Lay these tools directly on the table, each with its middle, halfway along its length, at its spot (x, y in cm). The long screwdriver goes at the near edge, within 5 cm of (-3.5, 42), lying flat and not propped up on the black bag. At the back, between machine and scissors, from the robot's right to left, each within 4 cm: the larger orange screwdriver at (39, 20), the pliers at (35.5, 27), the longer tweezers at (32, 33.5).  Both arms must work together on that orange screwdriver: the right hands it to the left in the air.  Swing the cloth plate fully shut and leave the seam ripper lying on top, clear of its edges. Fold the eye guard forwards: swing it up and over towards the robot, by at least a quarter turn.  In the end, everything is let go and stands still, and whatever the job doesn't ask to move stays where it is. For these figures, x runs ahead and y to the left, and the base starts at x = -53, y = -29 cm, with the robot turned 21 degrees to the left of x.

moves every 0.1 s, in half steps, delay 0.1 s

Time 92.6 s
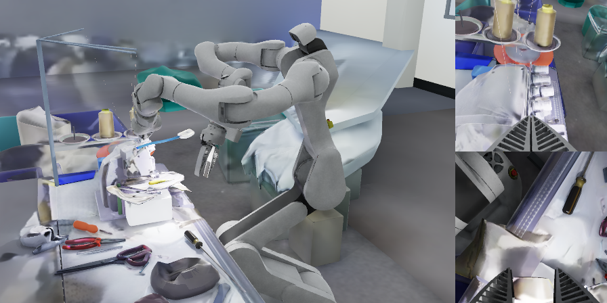C521 R478683668465591477447461425049e484596764 L428653686481567572591484539005e509579573 E500533

L493450489500500500520
L489432478
L473452448
L464480425
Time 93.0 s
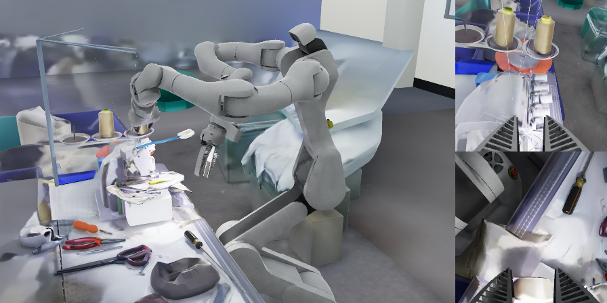C521 R478683668465591477447461425049e484596764 L427643683482566572591484538030e509576572 E500533

L450502403
L448504394
L452506403e497508504
L459504416e493508507
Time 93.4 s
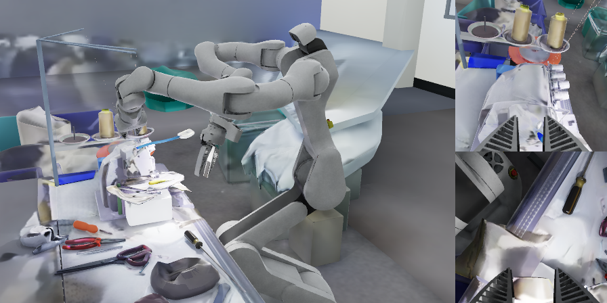C521 R478683668465591477447461425049e484596764 L419644667482567572591483538030e510573572 E500533

L475510446
L483506463
L492502485
L497500496
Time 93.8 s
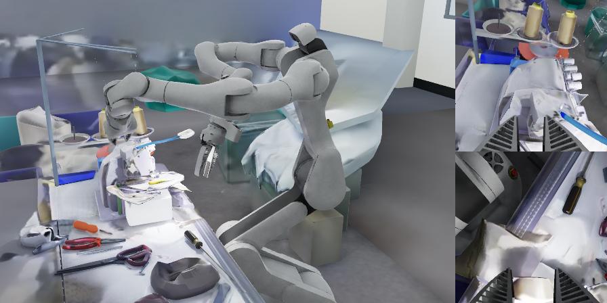C521 R478683668465591477447461425049e484596764 L413645653481566572591483539030e509575573 E500533

hold
hold
hold
hold
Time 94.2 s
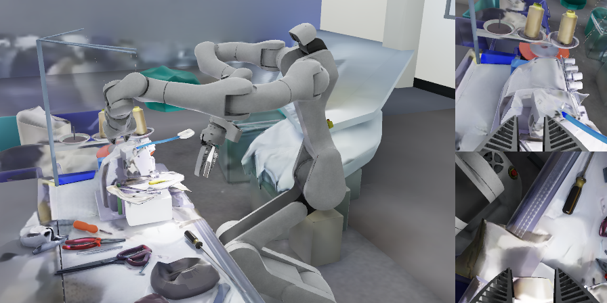C521 R478683668465591477447461425049e484596764 L413645653481566572591484539030e509574574 E500533

hold
hold
hold
hold
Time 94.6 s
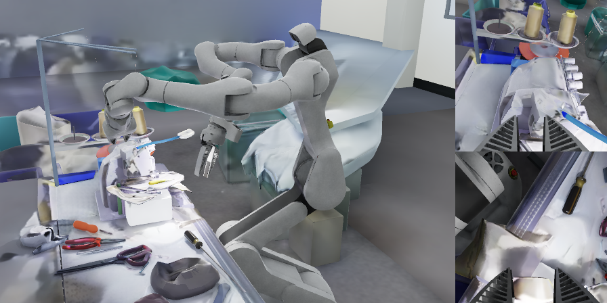C521 R478683668465591477447461425049e484596764 L413645653481566572591484539030e508574574 E500533

hold
hold
hold
hold
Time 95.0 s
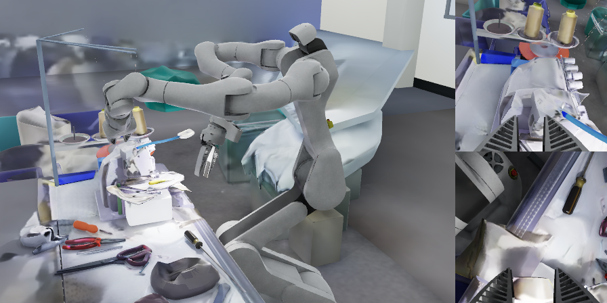C521 R478683668465591477447461425049e484596764 L413645653481566572591484539030e508574574 E500533

done
